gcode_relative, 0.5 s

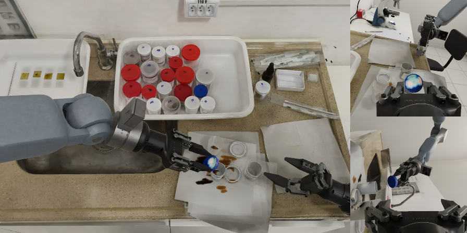R 324 -215 148, 36 92 15, 2 -17 98, 102. L 349 -75 109, -16 -86 -49, -97 5 24, 39. Camera 121 6 836, 43 -1 -90, -1 -100 0

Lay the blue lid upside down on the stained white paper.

T1 G91 G1 X-0.2 Y-24.0 Z0.2 A0.0 B0.0 C0.0 S103.2
T2 G91 G1 X1.6 Y14.9 Z-21.3 A19.2 B-6.7 C0.5 S27.0
